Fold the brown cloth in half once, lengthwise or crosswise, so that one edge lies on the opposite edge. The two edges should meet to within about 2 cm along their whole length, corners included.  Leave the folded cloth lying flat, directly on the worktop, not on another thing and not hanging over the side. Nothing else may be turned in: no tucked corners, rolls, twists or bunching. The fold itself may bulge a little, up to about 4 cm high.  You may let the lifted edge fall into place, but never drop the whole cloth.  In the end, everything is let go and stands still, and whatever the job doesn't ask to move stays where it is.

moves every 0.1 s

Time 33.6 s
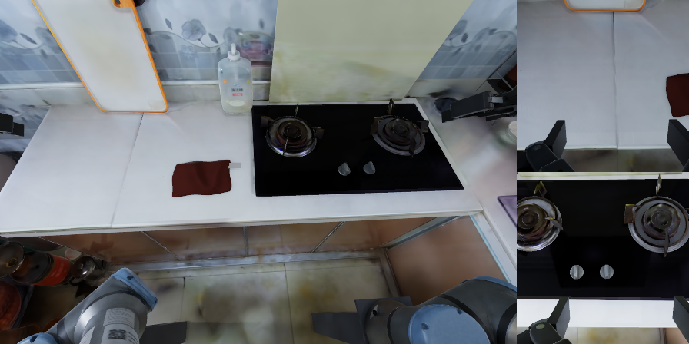C558 R605583335497588548600499507088 L384581321496587549600503504088

L505511505498500497460
L511522509497501495460
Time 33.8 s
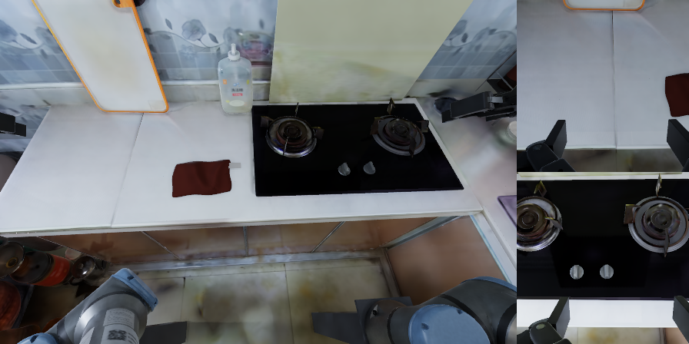C558 R605583335497588548600499507088 L385583322497588548600501504079

L520541518494502490460
L526551522493502488460
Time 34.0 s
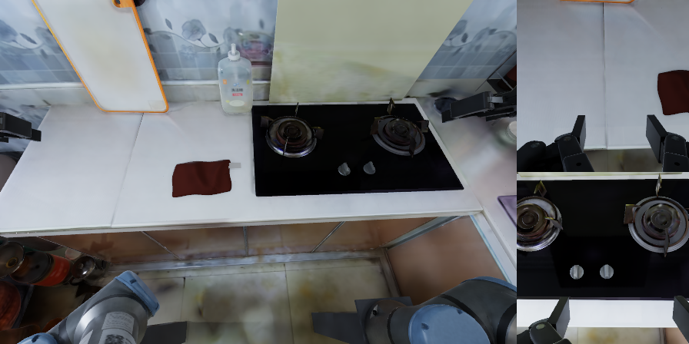C558 R605583335497588548600499507088 L389591325503589545600495503052

L530559526491502486462
L530559525491502486471
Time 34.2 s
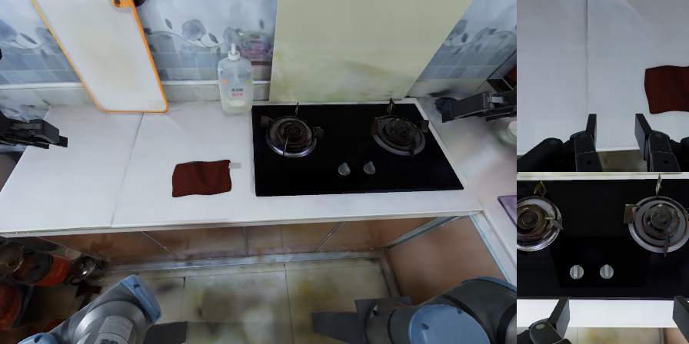C558 R605583335497588548600499507088 L395602330512591539599486502029

L530559524491503486482
L530559524491503486500
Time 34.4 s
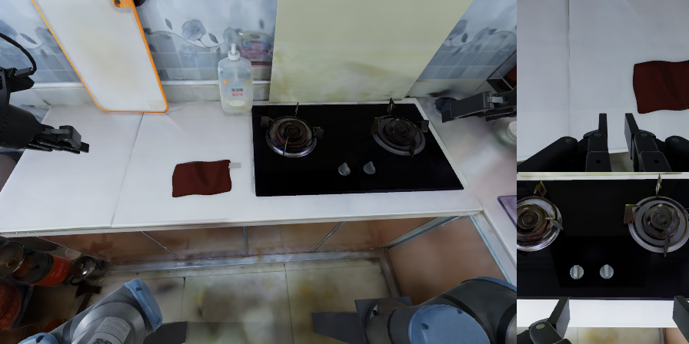C558 R605583335497588548600499507088 L400613334521592534597477502018

L530559523491503486500
L530559523491502486500
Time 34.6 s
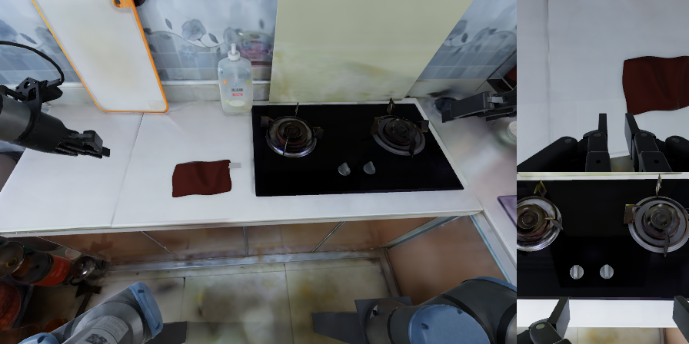C558 R605583335497588548600499507088 L405623338530591528595469502018

L531560522491502486500
L531560521491502486500
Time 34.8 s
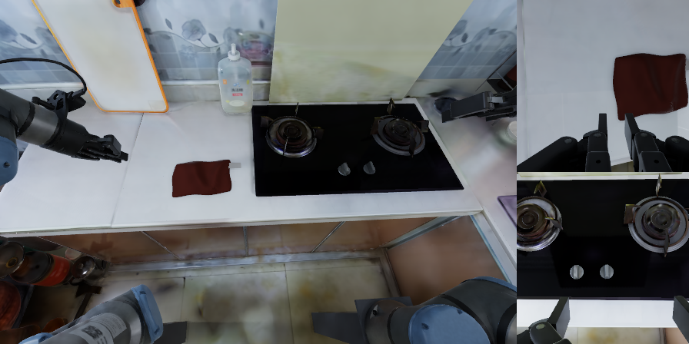C558 R605583335497588548600499507088 L411634342538590522592461503018

L531560520491502486500
L530560518492502486500
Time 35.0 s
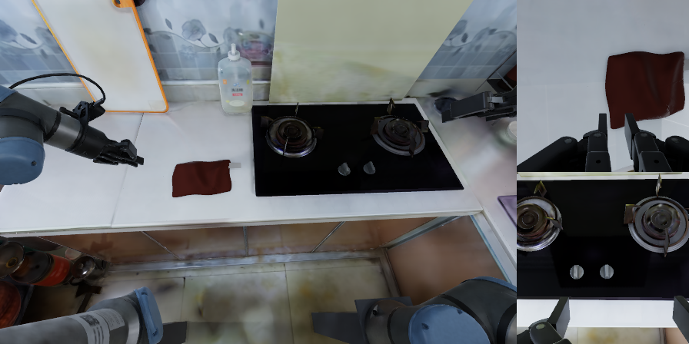C558 R605583335497588548600499507088 L417645346546587517588453504018

L528555515492502487500
L525550512493502488500
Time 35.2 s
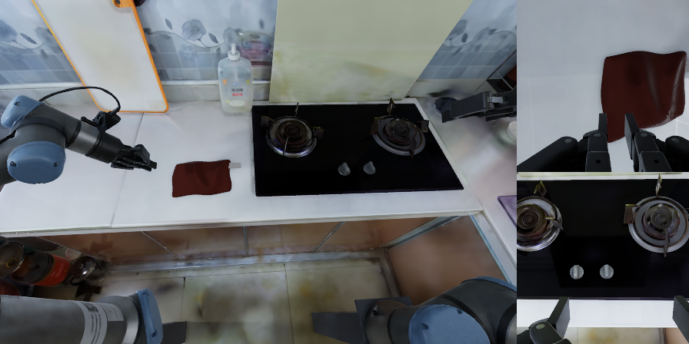C558 R605583335497588548600499507088 L422656348553584512584446505018

L520539509494502491500
L516532507496501493500
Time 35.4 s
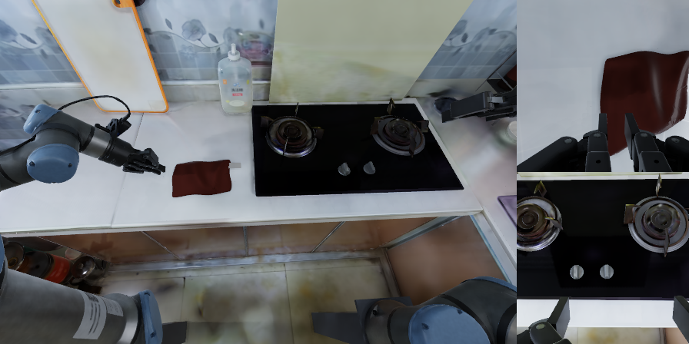C558 R605583335497588548600499507088 L425663350558581508581441506018

L511521504497501495500
L508515502498500496500
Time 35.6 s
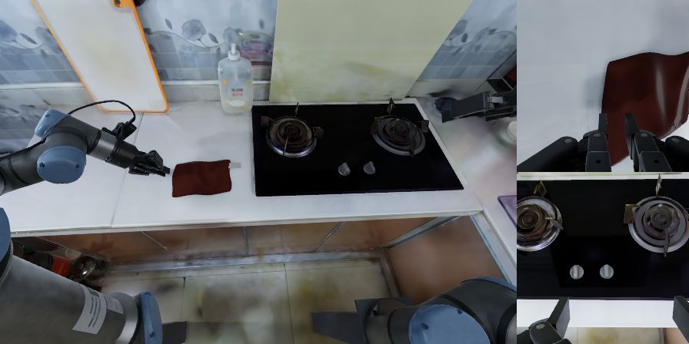C558 R605583335497588548600499507088 L427666351561579506579439507018

L504507500
L502503500
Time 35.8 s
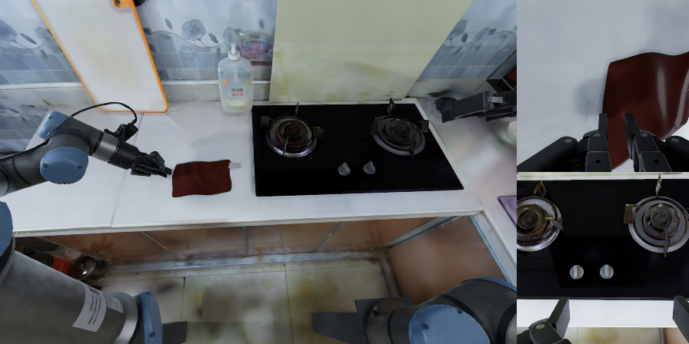C558 R605583335497588548600499507088 L428668351561579506578438508018

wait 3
L501501500
L501502500
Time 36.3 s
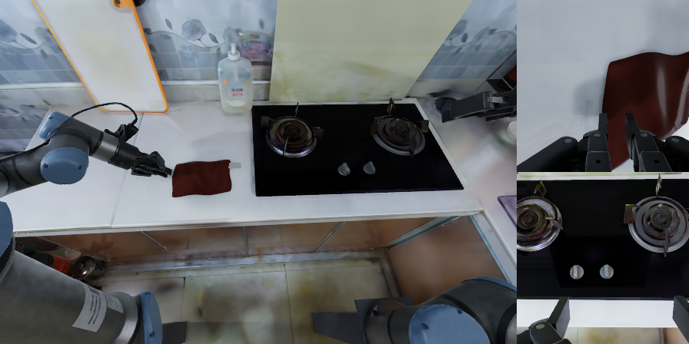C558 R605583335497588548600499507088 L428668351562579506578438508018

L501503499
L501502499
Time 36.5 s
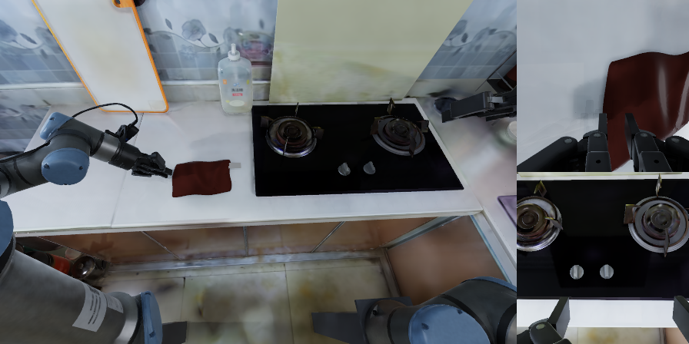C558 R605583335497588548600499507088 L428668350562579506578438508018

L501502499
L501502500
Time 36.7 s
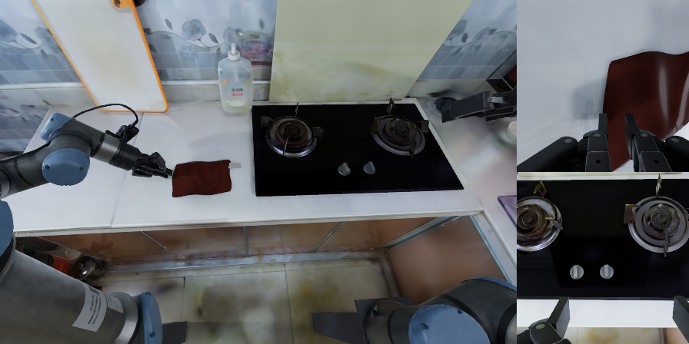C558 R605583335497588548600499507088 L428669350562579506578438508018

L501502499
L501502499
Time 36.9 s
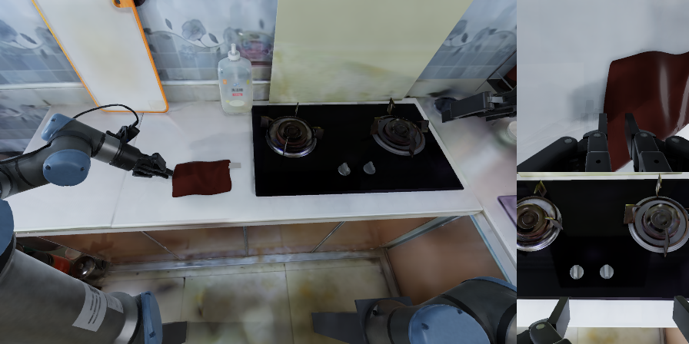C558 R605583335497588548600499507088 L428669350562579506578438508018

L501502499
L501502500
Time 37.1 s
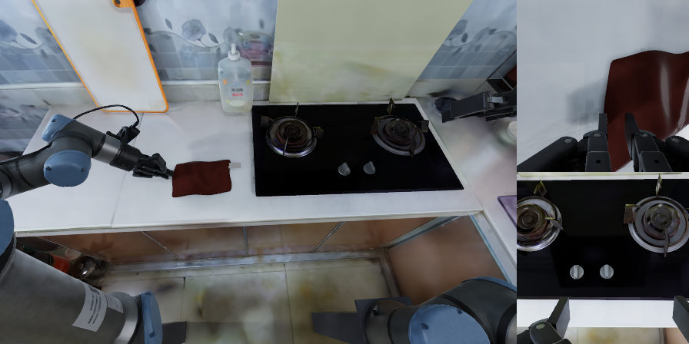C558 R605583335497588548600499507088 L429669350562579506578438508018

L501502499
L501502499
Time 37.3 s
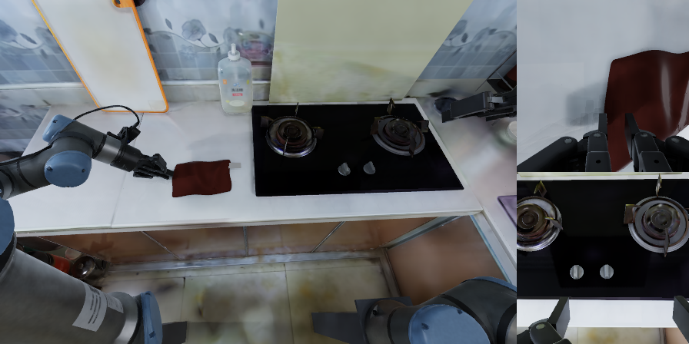C558 R605583335497588548600499507088 L429670350562579506578438508018

L501502499
L501502500
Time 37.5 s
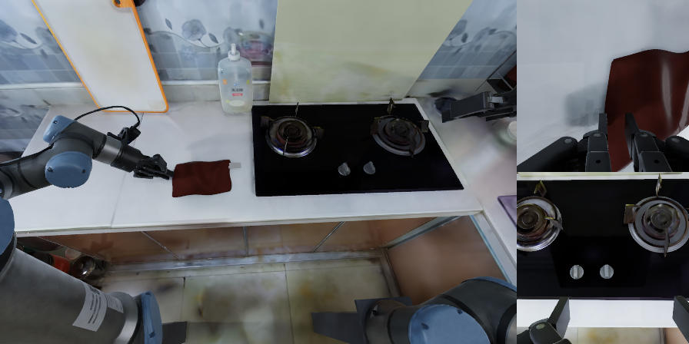C558 R605583335497588548600499507088 L429670350562579506578438508018

L501502500
L501502500
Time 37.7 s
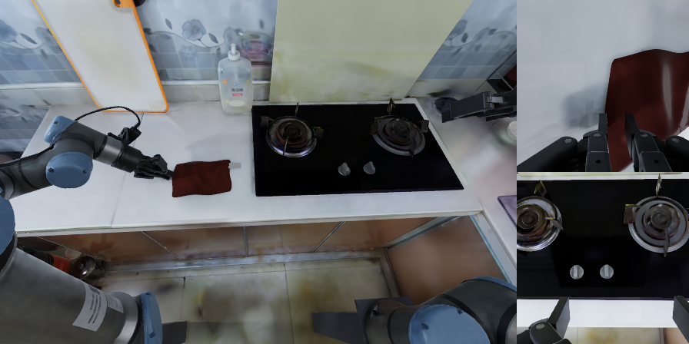C558 R605583335497588548600499507088 L429670350562579506578438508018

L501502499
L502502499
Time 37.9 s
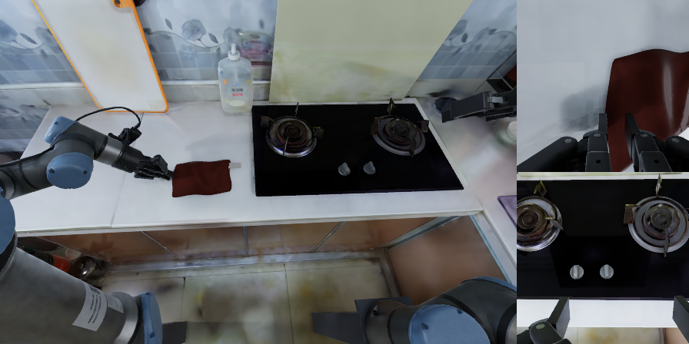C558 R605583335497588548600499507088 L429671350562579506578438508018

L502502499
L501502499
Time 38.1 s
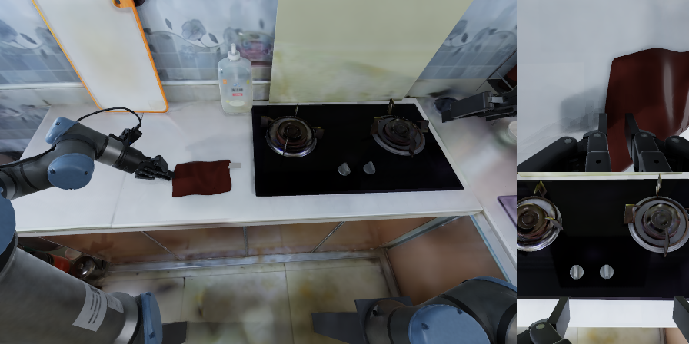C558 R605583335497588548600499507088 L430671349562579506578438508018

L501502500
L501502500
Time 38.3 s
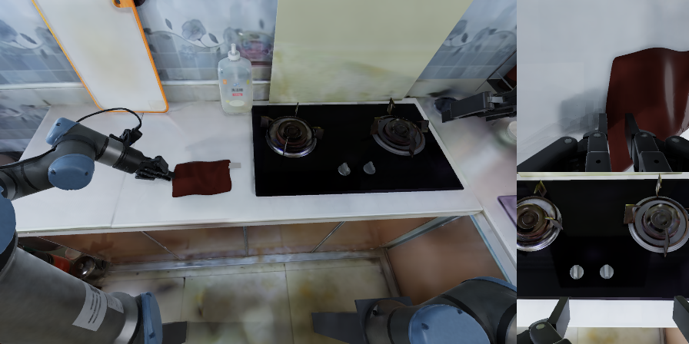C558 R605583335497588548600499507088 L430671349562579506578438508018

L501502500
hold
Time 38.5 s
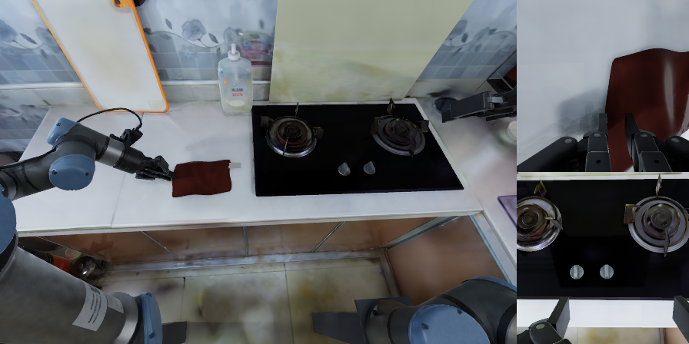C558 R605583335497588548600499507088 L430671350562579506578438508018

L500500500
hold
L500499500
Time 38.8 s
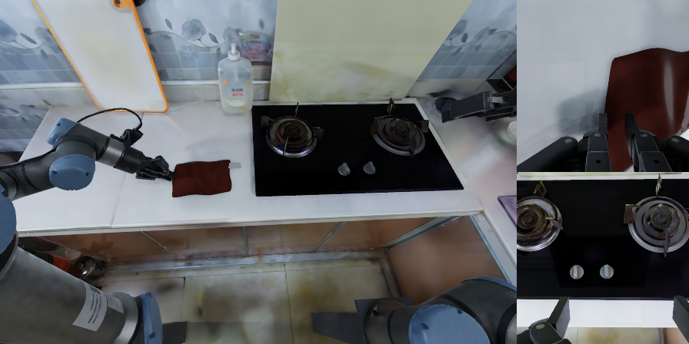C558 R605583335497588548600499507088 L430671350562578506578438508018

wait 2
L502499501
L505499501
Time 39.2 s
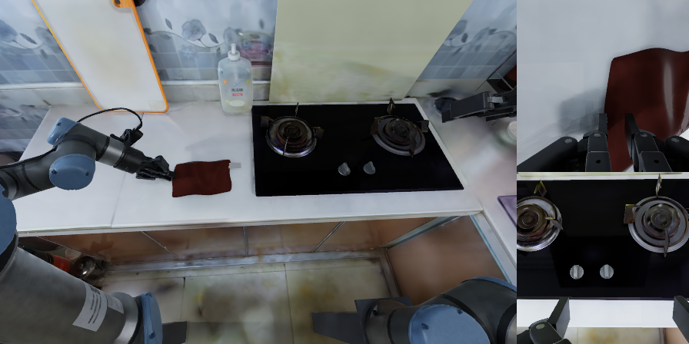C558 R605583335497588548600499507088 L431671350562579506578438508018

L505499501
L503499501
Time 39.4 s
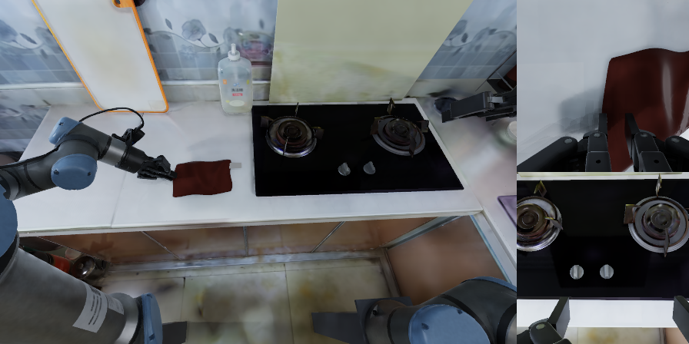C558 R605583335497588548600499507088 L431671350561579506578438508018

L502500500500500500482
L501501500501500500482
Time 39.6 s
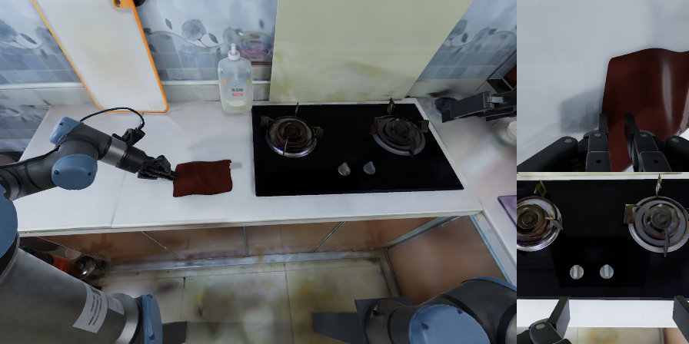C558 R605583335497588548600499507088 L432671350561579506578438508013

L500501500501500500483
L500500500500500500491
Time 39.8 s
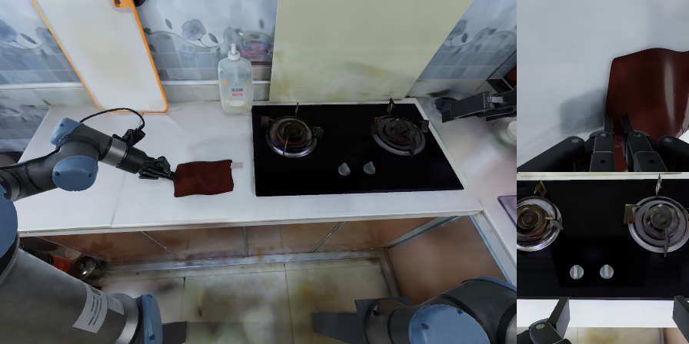C558 R605583335497588548600499507088 L432672350561579506578438507009

L500499501500500500491
L500499501500500500491
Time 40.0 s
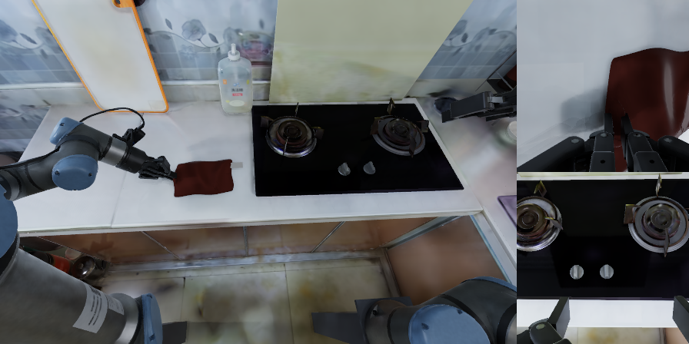C558 R605583335497588548600499507088 L432671350561579506578438507009

hold
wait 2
L501492500499500506491
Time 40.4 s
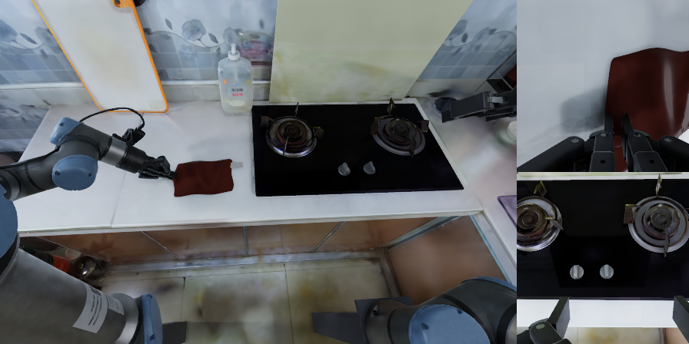C558 R605583335497588548600499507088 L432671350561579506579439507009

L502484500498500512491
L505473501498500521491
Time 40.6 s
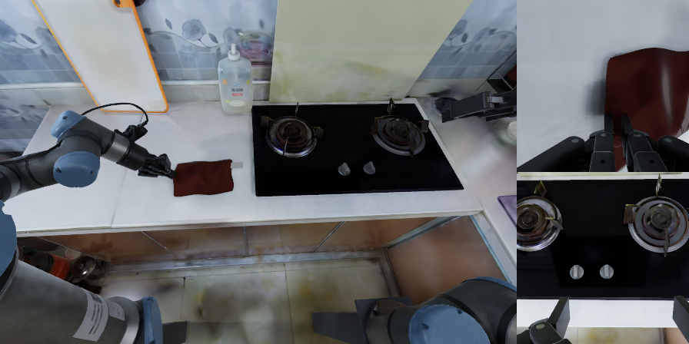C558 R605583335497588548600499507088 L432668350553584505584446508009

L508468501498500526491
L514465502498500529491
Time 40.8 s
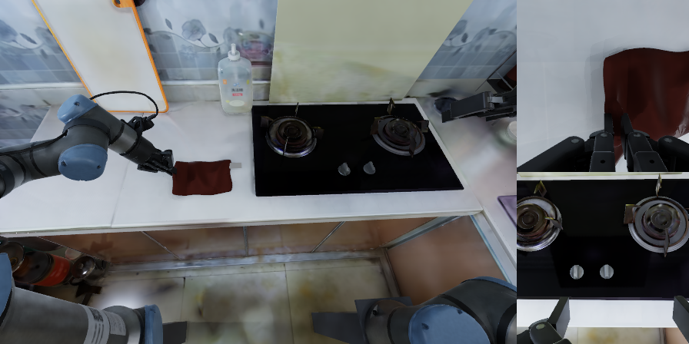C558 R605583335497588548600499507088 L434662350538592504592462509009

L516467503497500529491
L520471503497500529491
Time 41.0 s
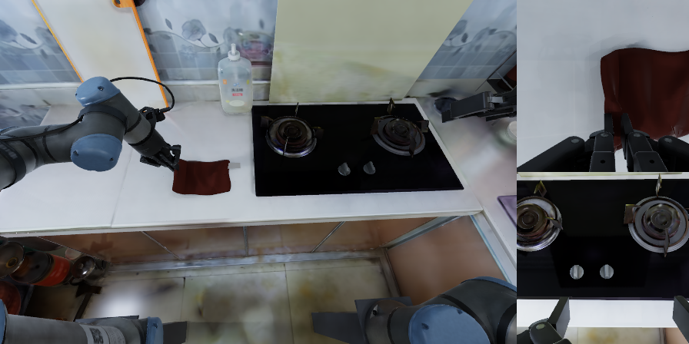C558 R605583335497588548600499507088 L437657350520598502597480509009

L522473503497500529491
L525479503497500528491
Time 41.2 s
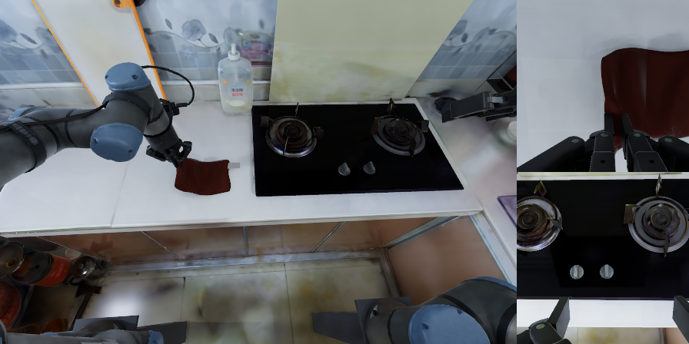C558 R605583335497588548600499507088 L442652351502600500600498510009

L527482504497500528491
L530488504497500528491
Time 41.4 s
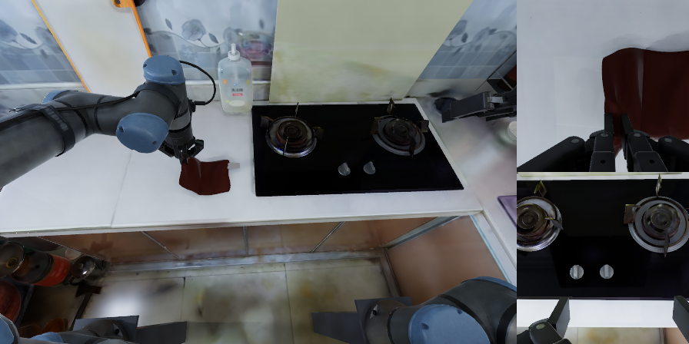C558 R605583335497588548600499507088 L447649351484599498598516509009

L532491504497500529491
L532497504497500529491
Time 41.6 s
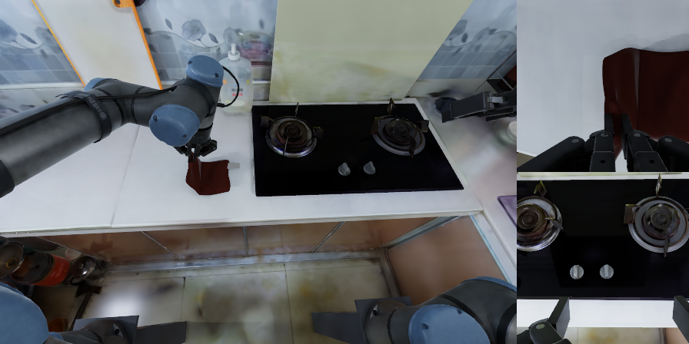C558 R605583335497588548600499507088 L453648352466594496594534509009

L532500504497500529491
L532506504497500528491
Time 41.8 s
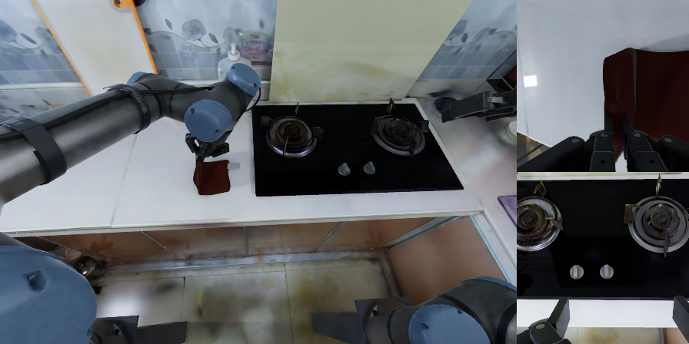C558 R605583335497588548600499507088 L458648352449586494586551508009

L532510505497500529491
L530515504497501528491
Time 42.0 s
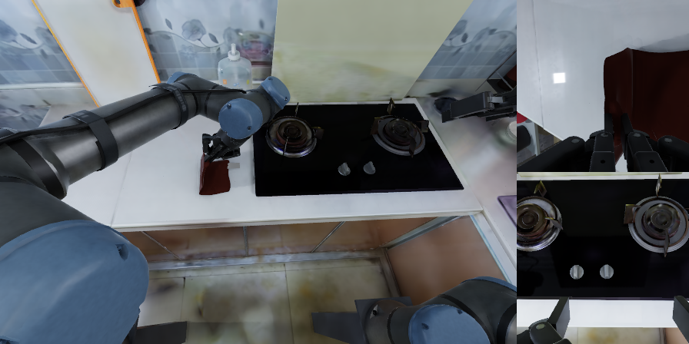C558 R605583335497588548600499507088 L464650353434575492575566507009

L528518504497501529491
L524521503498500527491
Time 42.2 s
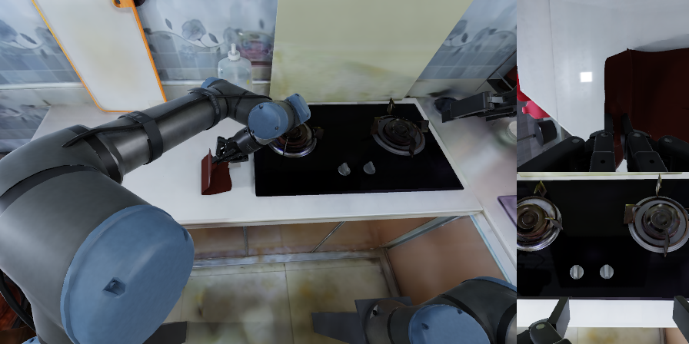C558 R605583335497588548600499507088 L469653354422562491562579505009

L520522503498500526491
L514519502498500519491
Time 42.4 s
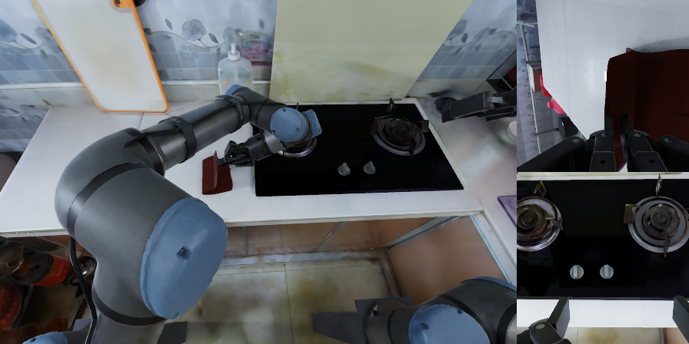C558 R605583335497588548600499507088 L473657354413549490548587504009

L511515502498501515491
L505508501499500508492
